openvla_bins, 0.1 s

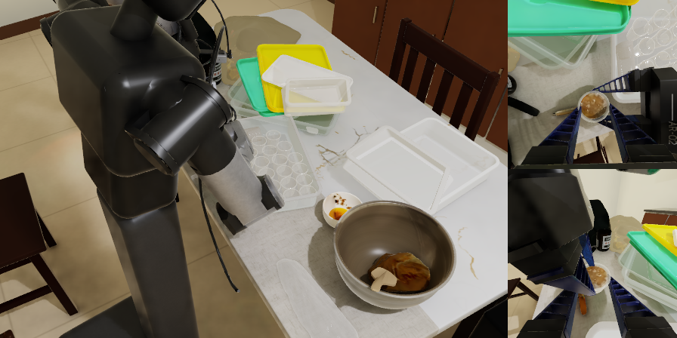R -139 -198 1473, -24 -50 83, 97 -18 17, 51. L -142 -204 1469, 36 68 64, 20 62 -76, 52. Camera 978, -1 -72 -70

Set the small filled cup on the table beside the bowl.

128 128 128 128 128 128 118 128 128 128 128 128 128 164
